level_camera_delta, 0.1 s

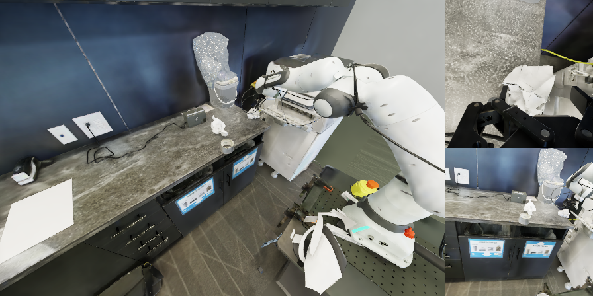R 258 527 1011, -27 86 42, 68 -14 72, 88. Camera 637, 0 70 71, 100 0 0

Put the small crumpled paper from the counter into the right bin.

R486526536505518512500
